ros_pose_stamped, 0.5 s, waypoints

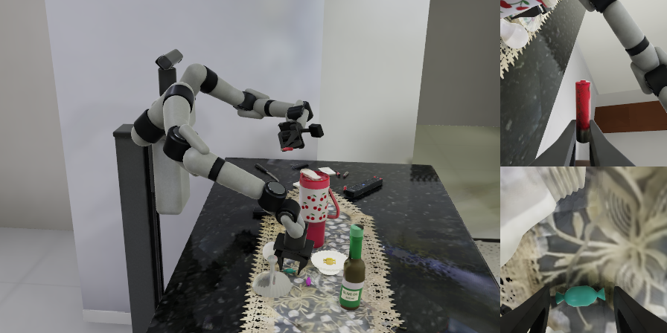R 418 -438 19, -10 20 -97, 98 -16 -13, 46. L 383 -89 258, -24 -95 -22, -32 -13 94, 9. Camera 438 -1755 800, -9 93 -34, 100 10 0
right_pose: {position: {x: 0.4184, y: -0.4377, z: 0.0187}, orientation: {x: -0.760, y: -0.640, z: -0.026, w: 0.110}}
right_gripper: {position: 0.0457}
left_pose: {position: {x: 0.3832, y: -0.0887, z: 0.2580}, orientation: {x: 0.753, y: -0.205, z: 0.012, w: 0.625}}
left_gripper: {position: 0.0092}

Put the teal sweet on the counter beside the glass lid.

right_pose: {position: {x: 0.4201, y: -0.4404, z: 0.0422}, orientation: {x: -0.830, y: -0.548, z: -0.032, w: 0.100}}
right_gripper: {position: 0.0467}
left_pose: {position: {x: 0.3830, y: -0.0887, z: 0.2582}, orientation: {x: 0.753, y: -0.205, z: 0.012, w: 0.625}}
left_gripper: {position: 0.0047}
